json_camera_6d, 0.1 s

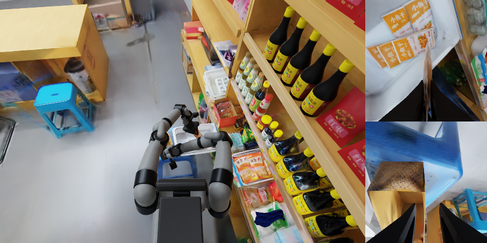R -116 216 1332, -21 15 97, -88 40 -25, 29. L 94 81 1300, 49 61 62, 79 -2 -61, 8. Camera 1306, -2 -56 -83
{"right": {"position": [-0.116, 0.216, 1.332], "rotation": [0.426, 0.904, -0.045, -0.880, 0.402, -0.253], "gripper": 0.029}, "left": {"position": [0.094, 0.081, 1.300], "rotation": [0.358, -0.792, 0.494, 0.794, -0.020, -0.608], "gripper": 0.008}}

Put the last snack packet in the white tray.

{"right": {"position": [-0.114, 0.212, 1.323], "rotation": [0.409, 0.912, -0.041, -0.890, 0.388, -0.238], "gripper": 0.030}, "left": {"position": [0.120, 0.099, 1.319], "rotation": [0.314, -0.812, 0.492, 0.784, -0.071, -0.617], "gripper": 0.005}}
